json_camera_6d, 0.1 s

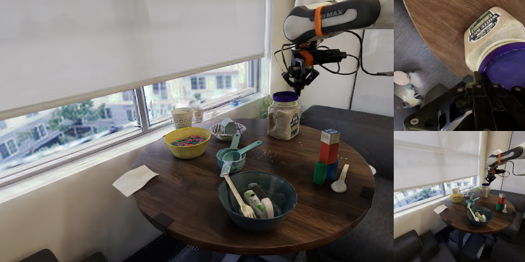R 382 -146 903, 12 81 58, -99 9 8, 4. Camera 423, -9 -92 -39
{"arm": {"position": [0.382, -0.146, 0.903], "rotation": [-0.012, 0.582, -0.813, -0.992, 0.092, 0.080], "gripper": 0.004}}

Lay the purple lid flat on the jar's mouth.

{"arm": {"position": [0.379, -0.145, 0.905], "rotation": [-0.001, 0.588, -0.809, -0.996, 0.069, 0.051], "gripper": 0.000}}
